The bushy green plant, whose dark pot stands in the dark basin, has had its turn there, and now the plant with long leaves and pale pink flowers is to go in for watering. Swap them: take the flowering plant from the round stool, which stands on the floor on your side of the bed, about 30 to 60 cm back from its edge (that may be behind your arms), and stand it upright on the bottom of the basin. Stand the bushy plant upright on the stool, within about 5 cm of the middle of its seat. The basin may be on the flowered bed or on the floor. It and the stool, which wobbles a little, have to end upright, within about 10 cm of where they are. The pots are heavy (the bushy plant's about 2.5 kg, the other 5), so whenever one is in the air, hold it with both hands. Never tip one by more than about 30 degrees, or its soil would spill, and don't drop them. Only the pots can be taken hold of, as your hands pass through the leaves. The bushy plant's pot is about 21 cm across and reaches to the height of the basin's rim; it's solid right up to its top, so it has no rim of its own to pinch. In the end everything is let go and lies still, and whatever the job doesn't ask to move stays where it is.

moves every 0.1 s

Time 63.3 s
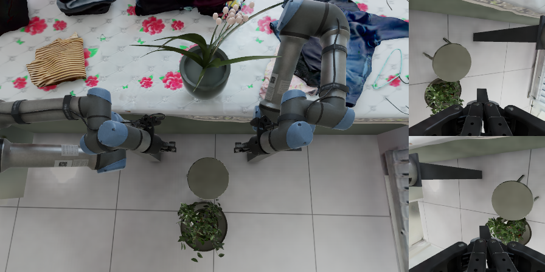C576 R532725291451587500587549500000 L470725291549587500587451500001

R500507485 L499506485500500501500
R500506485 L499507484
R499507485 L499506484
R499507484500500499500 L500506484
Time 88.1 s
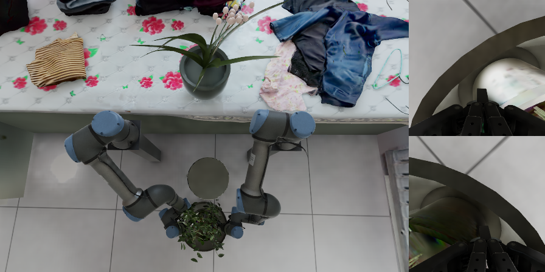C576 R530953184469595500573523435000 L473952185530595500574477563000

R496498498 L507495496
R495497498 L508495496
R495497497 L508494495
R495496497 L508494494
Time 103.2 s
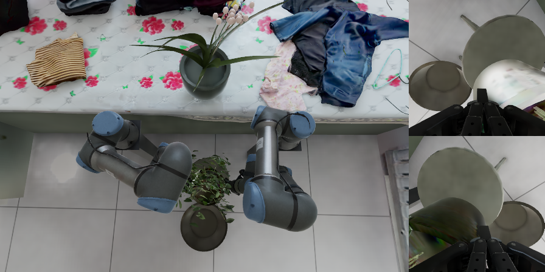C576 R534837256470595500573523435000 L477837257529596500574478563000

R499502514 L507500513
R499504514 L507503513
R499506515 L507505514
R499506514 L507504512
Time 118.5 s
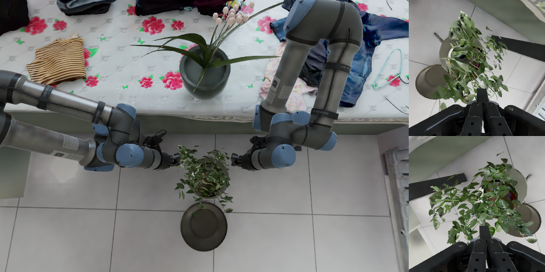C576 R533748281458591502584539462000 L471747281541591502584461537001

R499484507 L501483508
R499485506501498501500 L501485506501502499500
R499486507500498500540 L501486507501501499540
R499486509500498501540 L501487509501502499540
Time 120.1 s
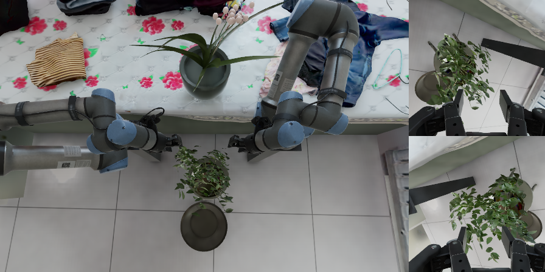C576 R532731296456590503585543470050 L471731297544590502585457530051

R501488514 L500489513
R500489513500498501500 L501490512
R500490513 L501491513500501499500
R500492514501498501500 L501492514
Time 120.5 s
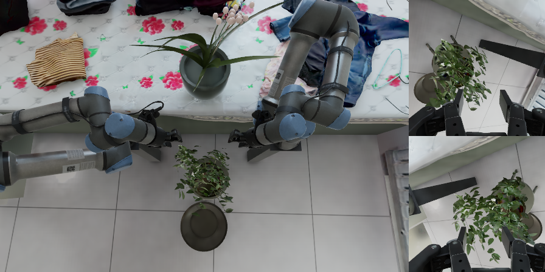C576 R532728301455589502585544472050 L471728301545589502585456528051

R501492515 L500492516501502499500
R501492515 L501492516
R501492515500499500500 L501492515501502499500
R501492516501498500500 L501492515
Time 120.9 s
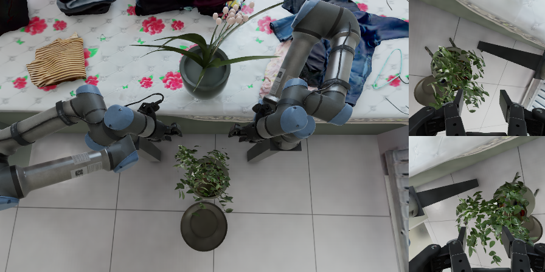C576 R532726306455589502586544474050 L471725307546589502586455526051

R501492516 L500492515501502499500
R501492514500498501500 L500492514
R501493514 L501493514501502499500
R501493515500498501500 L501493515
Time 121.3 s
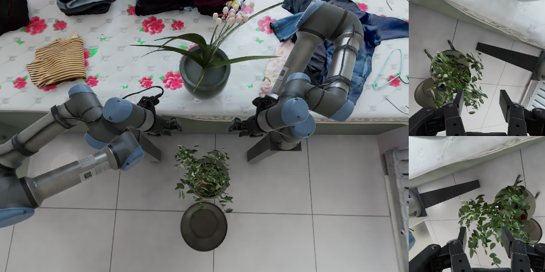C576 R532724312454589502586545476050 L471723312546589502586455524051

R501494517 L501494516501502499500
R501493516501498501500 L500493516
R501493516 L500494516501502499500
R501493515 L500493516
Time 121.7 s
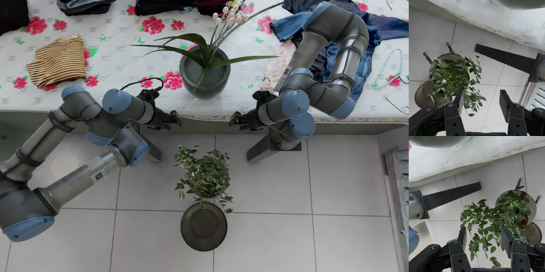C576 R532722317453588502586546478050 L470722318547588502586454522051

R501493516500499501500 L501494516501502498500
R501494514 L501494514
R501494515500498501500 L501494515501502499500
R501495515501498501500 L500494515
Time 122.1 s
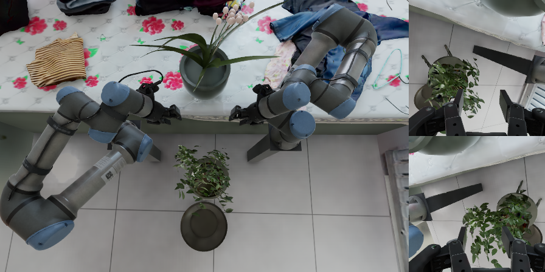C576 R532720323452588502586547479050 L470720323548588501586453520051

R501495516 L500494516501502499500
R502495516 L501495516
R502495517500499500500 L501495516501502499500
R501495516501498500500 L501495516
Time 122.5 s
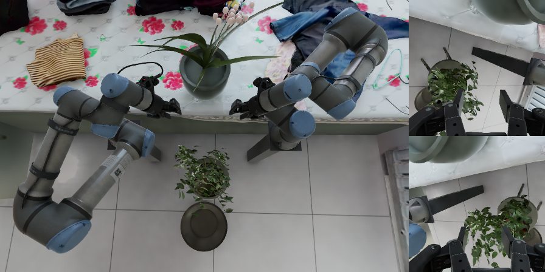C576 R532718329452588502586548481050 L470718329549587501586452518051

R501495516 L500495516501502499500
R501496515501498501500 L501495515
R501496515 L501495516
R501497515 L501496515501501499500
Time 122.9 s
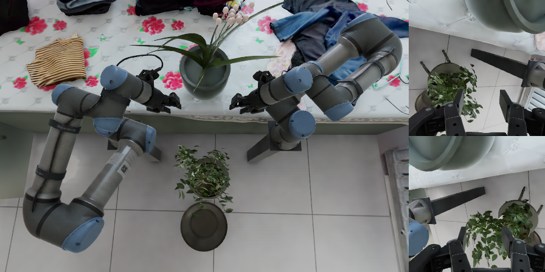C576 R532717334451587502586549484050 L470717335549587501586451516051

R501497517501499500500 L500496516
R502497517501498501500 L500496516501502499500
R501497517 L500495517
R501497516500498501500 L501496517501502499500
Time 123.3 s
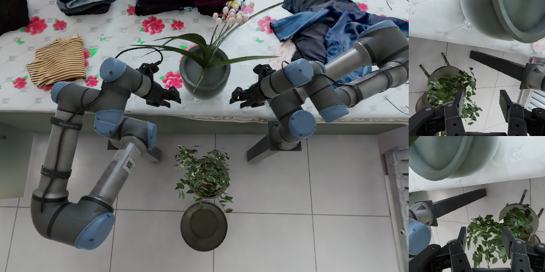C576 R532716340450587502586550486050 L470716340550587501586450514051

R501498516 L501496516
R501497515501498500500 L501497515501502499500
R501498515 L500497515
R501497515501498501500 L500497516501502499500
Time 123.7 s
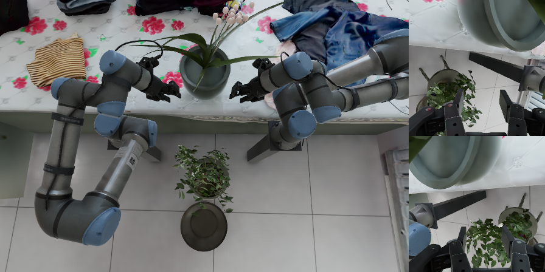C576 R533715346450587502586550488050 L470715346551586501585450512050

R501497516 L500497516
R501497517501498501500 L501497517501502499500
R501498517 L501497517
R501496517501498501500 L501497517501502499500
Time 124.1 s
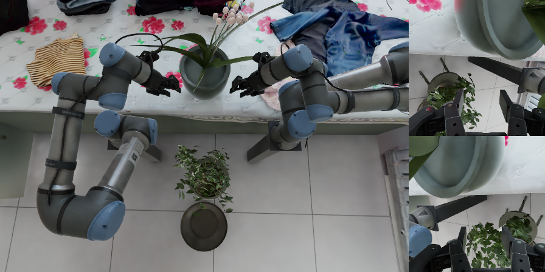C576 R533715352449586501586551490050 L470715352551586500585449510050

R501496516 L500497517
R501497515 L500498516501502499500
R501497515501499501500 L500498516
R501498516501498501500 L501498516502502499500
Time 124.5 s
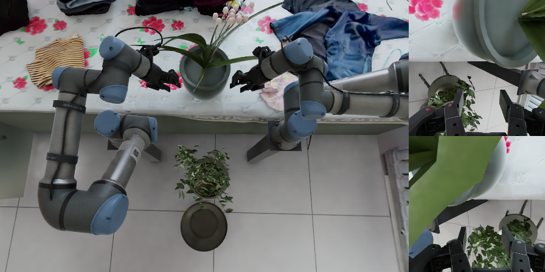C576 R533714357448586501585551492050 L470714357552585500585448508050

R501498517 L501498517
R500498517500498501500 L501498517
R500497516 L500498517501501499500
R500497516501498501500 L500498517
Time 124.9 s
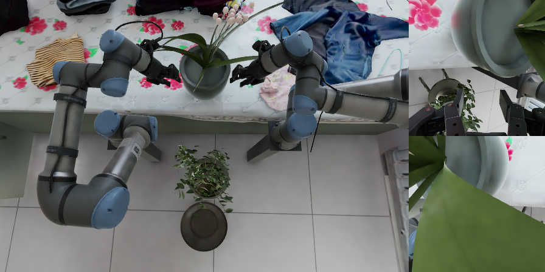C576 R533714363448585500585552494050 L470714363553585501585447506050

R501497516 L500498517501502499500
R501498516501498501500 L501498516
R501498516 L501498516501502499500
R500498516501498501500 L500499516
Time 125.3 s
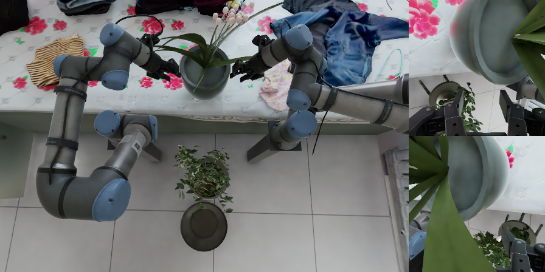C576 R533714369447585500585553496050 L469714369553585500585447504050

R500498516 L500499517501502499500
R500498517501498501500 L500499517
R501498517 L501499518501502499500
R501498517501498501500 L500499517
